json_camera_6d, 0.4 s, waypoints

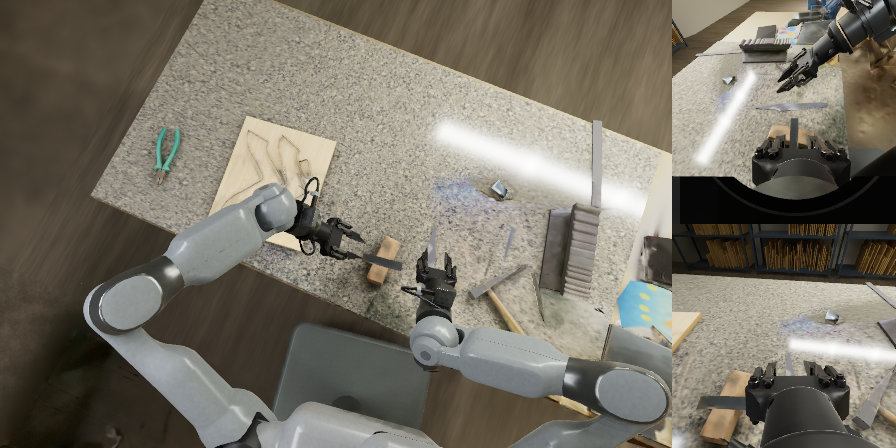R 250 73 1294, 16 -54 83, 98 21 -5, 48. L 59 62 1261, 69 32 65, -22 95 -23, 39. Camera 1372, 0 -24 -97
{"right": {"position": [0.250, 0.073, 1.294], "rotation": [0.145, -0.814, -0.563, 0.977, 0.208, -0.049], "gripper": 0.048}, "left": {"position": [0.059, 0.062, 1.261], "rotation": [0.687, -0.020, -0.727, -0.219, 0.947, -0.233], "gripper": 0.039}}

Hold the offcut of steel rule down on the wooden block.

{"done": true}
